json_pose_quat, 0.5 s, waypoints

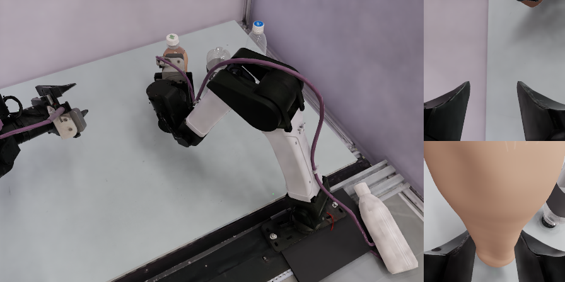R 471 -190 83, 88 -45 -12, -45 -89 4, 43. L 433 69 186, 37 -90 -24, -55 -1 -83, 59. Camera -119 -2 700, 50 -25 -83, -44 -90 0
{"right": {"position": [0.471, -0.190, 0.083], "rotation": [0.169, 0.731, -0.162, 0.641], "gripper": 0.043}, "left": {"position": [0.433, 0.069, 0.186], "rotation": [0.047, 0.351, -0.704, 0.616], "gripper": 0.059}}

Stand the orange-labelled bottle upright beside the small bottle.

{"right": {"position": [0.469, -0.196, 0.062], "rotation": [0.181, 0.722, -0.186, 0.641], "gripper": 0.000}, "left": {"rotation": [0.047, 0.351, -0.703, 0.616], "gripper": 0.060}}
